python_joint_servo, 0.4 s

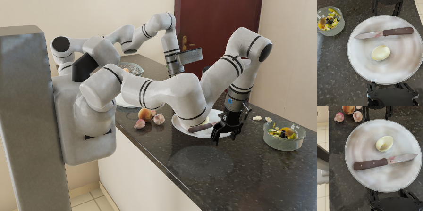R joints 27 47 -80 -76 -77 -107 111, 316 -348 75, 13 31 -94, 98 -15 9, 56. L joints -103 -98 103 60 102 98 -161, 335 -123 76, 9 -33 -94, -99 1 -10, 56. Camera -260 -919 523, 47 79 -40, 86 -51 0
right.servo_j([0.470, 0.812, -1.402, -1.318, -1.336, -1.871, 1.935])
right.gripper.move(0.056)
left.servo_j([-1.806, -1.718, 1.799, 1.045, 1.787, 1.712, -2.803])
left.gripper.move(0.056)

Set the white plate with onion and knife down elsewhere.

right.servo_j([0.708, 0.866, -1.496, -1.319, -1.334, -1.855, 2.101])
right.gripper.move(0.055)
left.servo_j([-1.691, -1.591, 1.742, 1.091, 1.738, 1.775, -2.705])
left.gripper.move(0.055)
